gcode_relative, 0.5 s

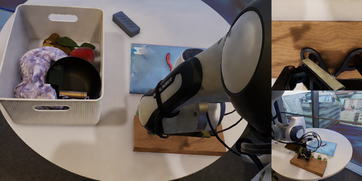R 381 6 47, -1 0 -100, -2 100 0, 72. Camera -26 190 847, 56 -9 -83, 3 -99 13

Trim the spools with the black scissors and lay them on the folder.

G91 G1 X-0.2 Y0.2 Z0.0 A0.0 B0.0 C0.0 S60.4
